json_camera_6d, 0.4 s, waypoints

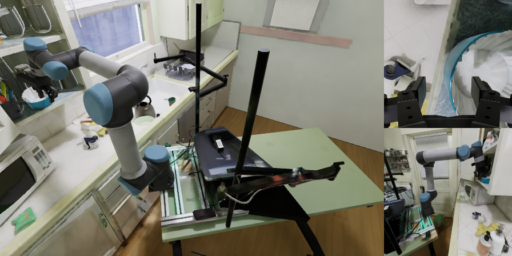R -736 -153 1007, -33 65 68, -90 -43 -3, 47. Camera 954, 0 -76 -65
{"arm": {"position": [-0.736, -0.153, 1.007], "rotation": [-0.271, 0.625, -0.732, -0.903, -0.428, -0.030], "gripper": 0.047}}

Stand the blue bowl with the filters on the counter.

{"arm": {"position": [-0.740, -0.144, 1.014], "rotation": [-0.268, 0.625, -0.733, -0.907, -0.421, -0.028], "gripper": 0.047}}
